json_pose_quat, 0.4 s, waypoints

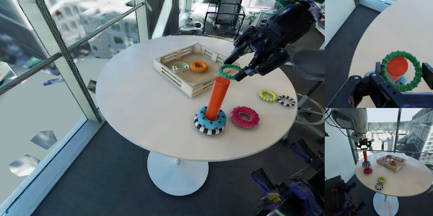R 486 169 224, 26 60 -75, 92 -40 0, 64. Camera 267 492 453, 60 -32 -73, -48 -88 -2
{"arm": {"position": [0.486, 0.169, 0.224], "rotation": [0.192, -0.783, -0.514, -0.293], "gripper": 0.064}}

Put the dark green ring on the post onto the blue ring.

{"arm": {"position": [0.490, 0.184, 0.212], "rotation": [0.195, -0.786, -0.505, -0.299], "gripper": 0.049}}
